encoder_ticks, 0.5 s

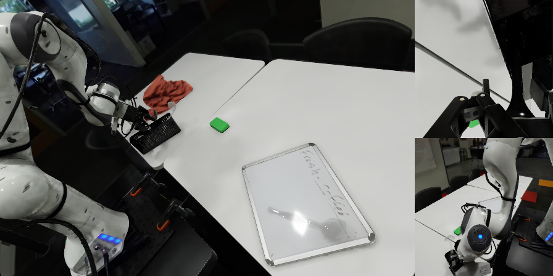R joints 11 36 35 -126 -82 138 156, 417 363 132, 42 -15 -90, 67 72 19, 55. Camera 222 -619 684, 30 71 -64, 66 -64 -40
2172,2455,2450,615,1110,3615,3820,55

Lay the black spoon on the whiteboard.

2186,2465,2440,630,1094,3613,3827,55
